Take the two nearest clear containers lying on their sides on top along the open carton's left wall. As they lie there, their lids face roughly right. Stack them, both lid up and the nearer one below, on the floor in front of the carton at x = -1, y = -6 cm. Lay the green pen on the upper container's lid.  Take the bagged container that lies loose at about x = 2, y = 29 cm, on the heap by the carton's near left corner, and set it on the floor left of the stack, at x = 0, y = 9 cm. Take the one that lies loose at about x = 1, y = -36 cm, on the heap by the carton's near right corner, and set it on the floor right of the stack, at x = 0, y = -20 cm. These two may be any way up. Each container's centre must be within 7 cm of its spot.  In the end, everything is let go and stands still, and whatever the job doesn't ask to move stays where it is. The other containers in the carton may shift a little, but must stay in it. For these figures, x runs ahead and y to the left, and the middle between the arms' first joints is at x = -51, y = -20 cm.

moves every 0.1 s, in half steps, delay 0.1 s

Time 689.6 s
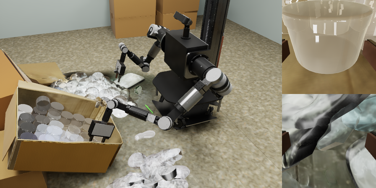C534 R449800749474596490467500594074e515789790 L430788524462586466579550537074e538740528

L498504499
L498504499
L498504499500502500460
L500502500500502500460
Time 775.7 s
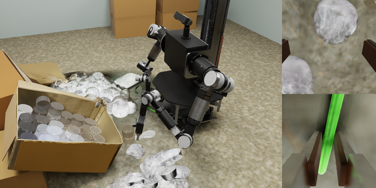C534 R519846703500600500446500416012e523794784 L499793555486599502517500599073e568764515

R495496490500500500505
R490492480
R487490476499502502500
R485488476
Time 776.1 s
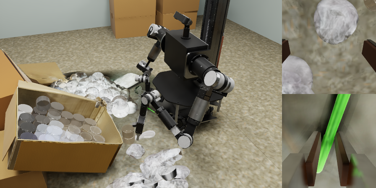C534 R519845701501600501445501417014e522794781 L499793555486599502517500599073e568764515

R484488473498500499505
R485488471498500499505
R488492481499498502505
R486492480498500499505
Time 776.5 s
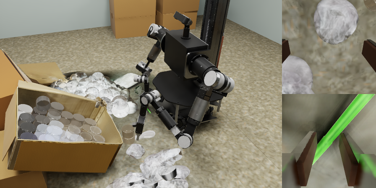C534 R517843697501600501443502418022e521793776 L499793555486599502517500599073e568764515

R500500500500500500500
R500500500500500500505
R499498497
R501498498
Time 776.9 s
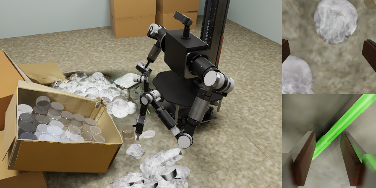C534 R516843696502600501443502418024e521793775 L499793555486599502517500599073e568764515

R502498501
hold
R502500501500500500505
hold
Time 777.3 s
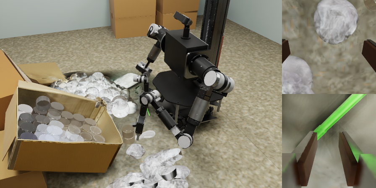C534 R516843695502600501443501418020e521793775 L499793555486599502517500599073e568764515

R500500500500500500505
hold
R500500500500500500505
hold
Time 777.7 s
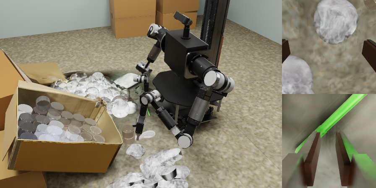C534 R516843695502600501443501418014e521793775 L499793555486599502517500599073e568764515

R500500500500500500505
hold
R500500500500500500505
hold
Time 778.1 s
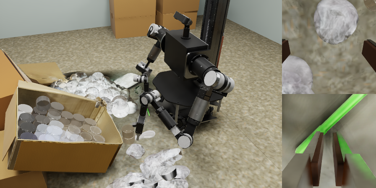C534 R516843695502600501443501418008e521793775 L499793555486599502517500599073e568764515

R500500500500500500505
hold
R500500500500500500505
hold
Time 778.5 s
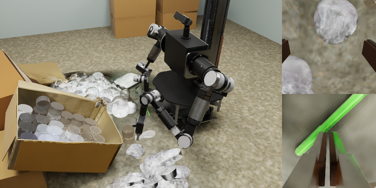C534 R516843695502600501443501418002e521793775 L499793555486599502517500599073e568764515

R500500500500500500505
hold
R502498505499502502536
R503494510499504504536
R507498517499502502540
